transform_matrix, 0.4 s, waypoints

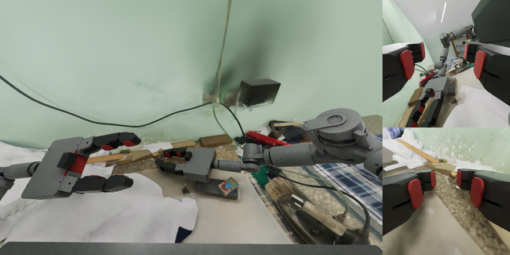R 619 163 33, 34 90 -26, 93 -37 -5, 63. L 387 181 297, -2 -98 18, -91 -6 -41, 106. Base. Camera 131 -1 588, 82 1 -58, 1 -100 0
right matrix: 0.142 0.929 0.341 0.619 0.222 -0.365 0.904 0.163 0.965 -0.053 -0.259 0.033; gripper: 0.063
left matrix: -0.416 -0.909 -0.018 0.387 0.169 -0.058 -0.984 0.181 0.894 -0.412 0.178 0.297; gripper: 0.106
base: 0.000 0.000 0.000

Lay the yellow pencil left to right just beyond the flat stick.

right matrix: 0.141 0.929 0.341 0.619 0.224 -0.366 0.904 0.162 0.964 -0.051 -0.259 0.029; gripper: 0.064
left matrix: -0.416 -0.909 -0.018 0.387 0.169 -0.058 -0.984 0.181 0.893 -0.412 0.178 0.296
